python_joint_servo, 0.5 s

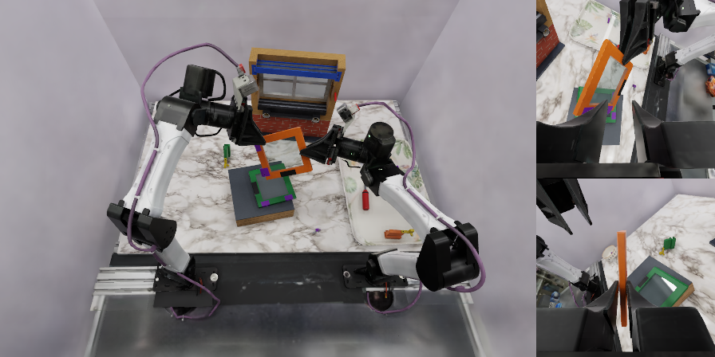R joints 14 73 50 22 -55 31, 300 -72 293, 35 94 -2, 78 -31 -54, 10. L joints -20 94 113 -61 56 15, 294 57 367, 10 -92 -39, -91 -25 34, 34. Camera -167 47 949, 50 -1 -87, -2 -100 0
right.servo_j([0.249, 1.278, 0.871, 0.380, -0.960, 0.548])
right.gripper.move(0.010)
left.servo_j([-0.348, 1.647, 1.973, -1.068, 0.978, 0.270])
left.gripper.move(0.034)

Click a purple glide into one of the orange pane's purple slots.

right.servo_j([0.304, 1.364, 1.123, -0.136, -1.063, -0.010])
right.gripper.move(0.000)
left.servo_j([-0.289, 1.698, 1.908, -1.241, 1.071, 0.861])
